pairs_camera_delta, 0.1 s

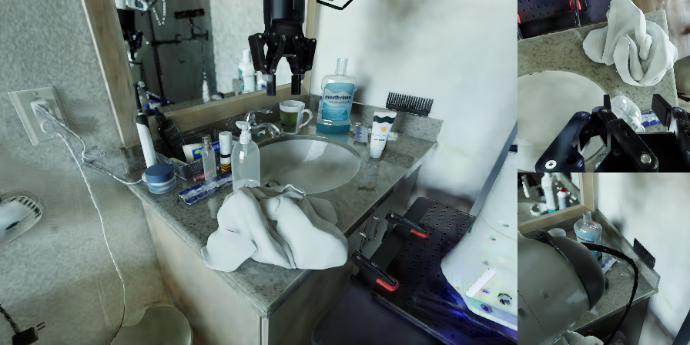R 49 -160 513, 3 95 31, -84 19 -51, 56. Camera 382, 0 -86 -51

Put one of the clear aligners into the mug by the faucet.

position x=+36 y=-13 z=+34 rotation rx=+2.3 ry=+8.6 rz=+3.9 grip=-21
